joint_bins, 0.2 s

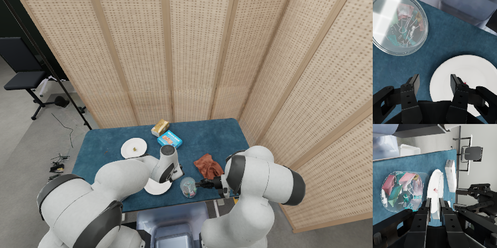R joints -7 8 -13 -161 69 107 56, 287 -151 116, 5 92 -38, 2 38 93, 12. L joints -12 -6 -24 -154 -8 150 76, 337 11 134, 0 -3 -100, -49 87 -3, 50. Camera -57 -39 1108, 65 -4 -76, -2 -100 3

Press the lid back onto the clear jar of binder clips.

128 128 128 128 128 128 128 0 125 127 125 127 126 128 124 150
